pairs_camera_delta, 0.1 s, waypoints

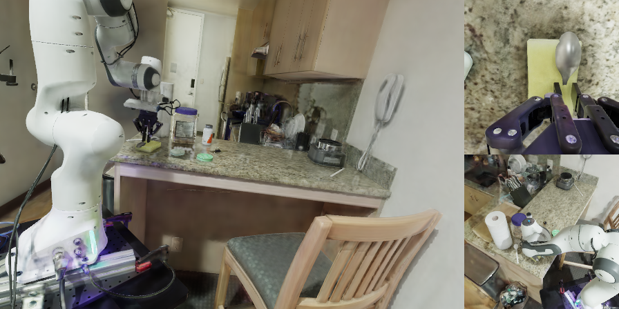R -386 -69 1104, -16 94 29, -98 -19 7, 17. Camera 349, 16 -94 -29

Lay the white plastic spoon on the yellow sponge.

position x=-5 y=-36 z=+10 rotation rx=-1.3 ry=+6.3 rz=+1.7 grip=+17
